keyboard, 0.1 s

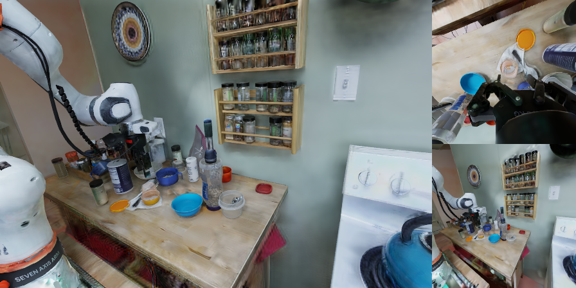R -320 383 762, 1 100 1, -63 0 78, 75. Camera 519, -3 35 94, 100 9 0

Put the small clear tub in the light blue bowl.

> x1
